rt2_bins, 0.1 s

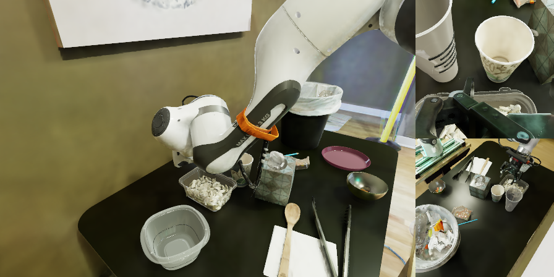R 614 124 131, 0 -72 -69, -100 0 0, 88. Camera 213 624 562, 62 -63 -46, -72 -69 -3

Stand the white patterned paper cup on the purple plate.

0 128 119 121 128 128 128 1
